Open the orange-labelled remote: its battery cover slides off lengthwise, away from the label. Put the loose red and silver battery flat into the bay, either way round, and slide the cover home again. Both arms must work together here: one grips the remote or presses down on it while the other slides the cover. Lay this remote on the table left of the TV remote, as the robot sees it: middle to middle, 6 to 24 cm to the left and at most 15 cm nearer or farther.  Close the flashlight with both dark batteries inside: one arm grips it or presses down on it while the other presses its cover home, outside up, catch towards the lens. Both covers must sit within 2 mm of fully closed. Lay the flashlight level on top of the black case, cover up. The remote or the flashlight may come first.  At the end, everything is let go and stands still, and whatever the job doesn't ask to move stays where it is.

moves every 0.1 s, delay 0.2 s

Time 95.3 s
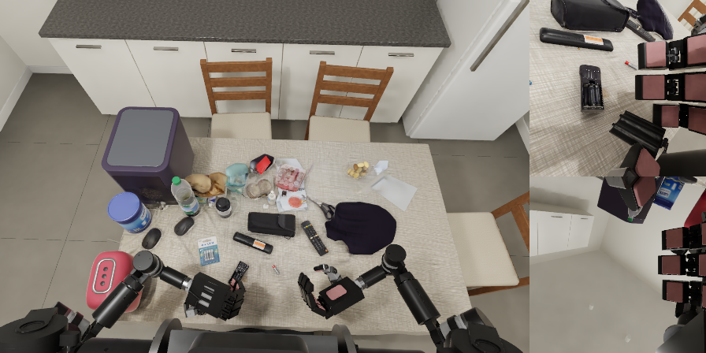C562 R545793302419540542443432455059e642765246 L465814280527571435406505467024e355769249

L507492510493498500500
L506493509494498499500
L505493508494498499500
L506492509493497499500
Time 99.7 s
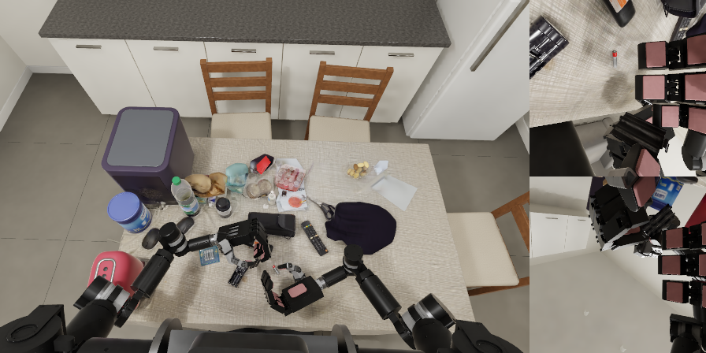C562 R510801306420539545442432456059e617770254 L493797315560468427423453457024e385767270

R495501501 L502499503496499500500
R495501502 L502500503
R495501502 L502499503498499500500
R495501501 L502499503497499500500
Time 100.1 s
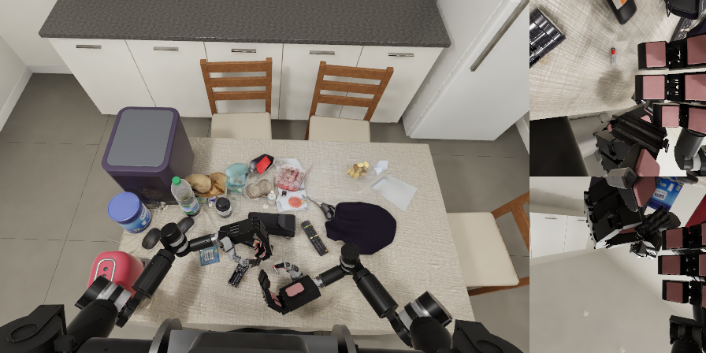C562 R508802307420539545442432456059e614769255 L495797316561463430423451459024e386767270

R496500501 L502500502497499500500
R497500501 L502499502
R497501500 L501500501498500499500
R497501500 L501500501
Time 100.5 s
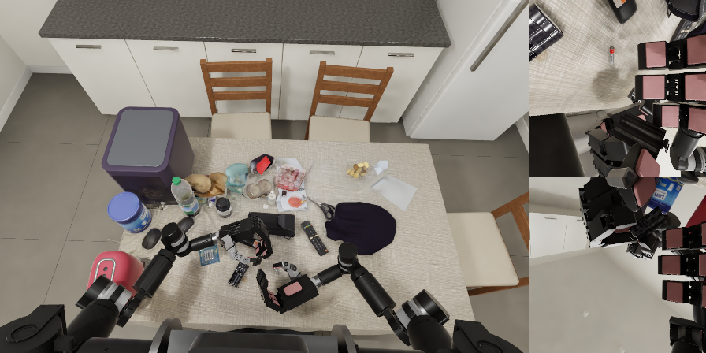C562 R506802307420539545442432456059e613769256 L495797317562461433424449460024e386767270

R498500501 L502499502499499500500
R498500501 L501499502498499500500
R497500501 L501500501
R497500500 L501500501499500500500
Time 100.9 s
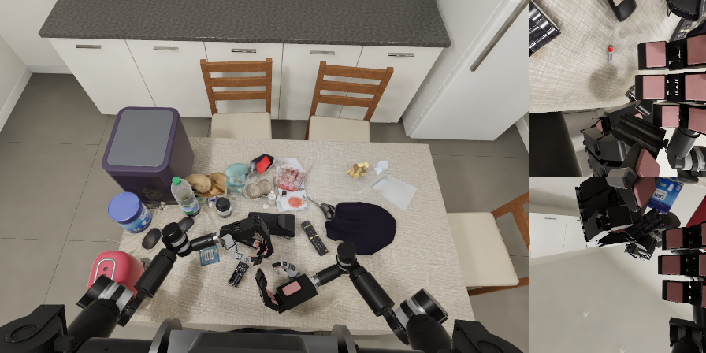C562 R505802308420539545442432456059e612769256 L496796318563459434424449460024e387767270

R498501500 L501500501498499500500
R498501501 L501500501
R498500501 L501500501
R498500500 L501500502498500500500
